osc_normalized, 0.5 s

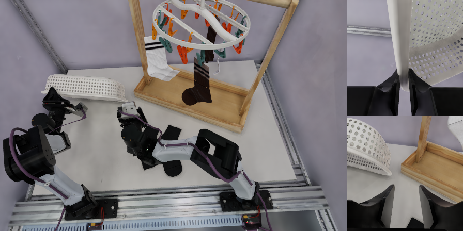R 342 123 188, 99 12 2, 12 -99 8, 40. L 443 459 208, 99 -7 14, 14 -2 -99, 12. Camera -126 -29 888, 52 -1 -85, -5 -100 -2

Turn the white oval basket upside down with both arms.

[0.000, -0.001, -0.012, -0.003, 0.003, 0.005, 0.08, -0.169, 0.019, -0.144, 0.013, 0.106, -0.025, 0.75]
